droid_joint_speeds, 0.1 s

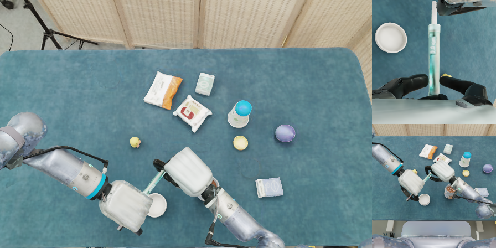R joints 37 -103 17 -84 -96 57 -17, 359 41 167, 5 64 -76, 46 66 59, 14, tips -7 105 100, -29 121 128, -32 79 85, -47 75 75, -63 69 70. L joints -83 -68 15 -68 156 74 -46, 239 127 160, -22 27 -94, -58 -81 -10, 10, tips -2 100 104, 19 116 136, 27 74 102, 42 71 88, 56 65 74. Camera 219 -23 846, 37 1 -93, 1 -100 0

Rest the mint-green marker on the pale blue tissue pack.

[-0.19, 0.36, -0.19, -0.01, -0.13, 0.13, 0.39, 1.00, 0.000, 0.000, 0.000, 0.000, 0.000, 0.000, 0.000, 0.000, 0.000, 0.000, 0.000, 0.000, 0.000, 0.000, 0.000, -0.11, 0.01, -0.02, 0.09, -0.13, 0.00, -0.23, 1.00, 0.000, 0.000, 0.000, 0.000, 0.000, 0.000, 0.000, 0.000, 0.000, 0.000, 0.000, 0.000, 0.000, 0.000, 0.000]
